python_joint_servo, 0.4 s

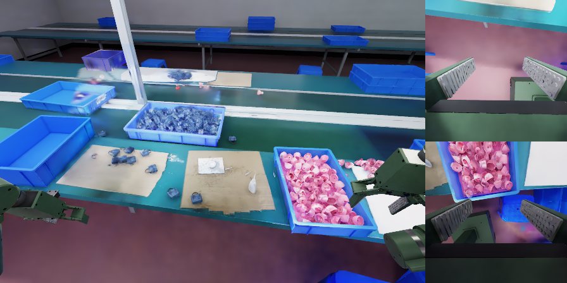R joints 158 -81 68 109 56 -154 -110, 437 -419 207, 17 -4 -98, -21 -98 0, 85. L joints -110 -85 109 -140 -5 139 -24, 454 441 104, 33 2 -94, 1 -100 -1, 85. Torso joints 74. Base. Camera 109 2 679, 79 1 -61, 1 -100 0
right.servo_j([2.753, -1.412, 1.181, 1.910, 0.974, -2.687, -1.922])
right.gripper.move(0.085)
left.servo_j([-1.915, -1.490, 1.910, -2.442, -0.095, 2.423, -0.415])
left.gripper.move(0.085)
torso.move(0.074)
base.move(0.000, 0.000, 0.000)

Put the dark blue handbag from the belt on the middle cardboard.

base.move(0.019, 0.005, 0.020)
